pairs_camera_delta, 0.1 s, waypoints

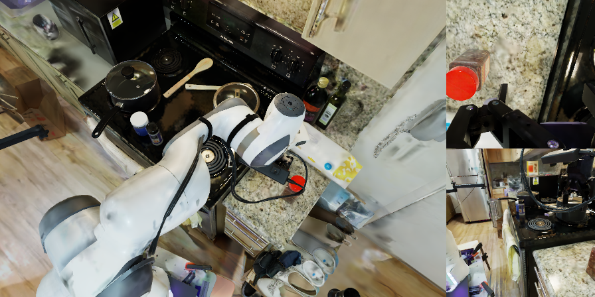R 137 49 929, -2 43 90, -87 -46 20, 83. Camera 1007, 1 -45 -89

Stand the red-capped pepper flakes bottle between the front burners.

position x=+90 y=+22 z=-3 rotation rx=-2.0 ry=+5.1 rz=+9.4 grip=-1
